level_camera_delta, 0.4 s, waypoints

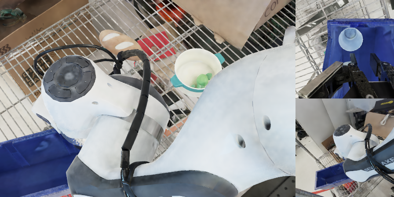R -116 737 242, -5 100 5, 27 6 -96, 30. Camera 864, 0 90 44, 100 0 0

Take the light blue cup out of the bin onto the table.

R522515499505501498500
